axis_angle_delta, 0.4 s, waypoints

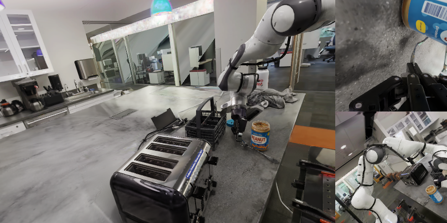R 453 -166 40, -26 73 -63, -56 42 72, 2. Camera 222 571 502, 62 -70 -35, -77 -62 -14

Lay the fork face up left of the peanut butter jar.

position: 0.0 -0.1 0.0; rotation: -0.10 -0.02 0.99 0.4; gripper: 0.2
